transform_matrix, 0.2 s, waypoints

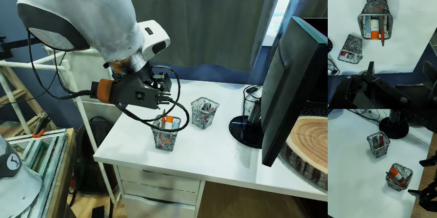R 385 127 256, 31 51 -81, -86 52 0, 88. Camera 308 -313 500, 23 79 -57, 96 -28 0
matrix: -0.416 -0.857 0.305 0.385 -0.691 0.516 0.507 0.127 -0.591 0.000 -0.806 0.256; gripper: 0.088

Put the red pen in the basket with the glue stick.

done
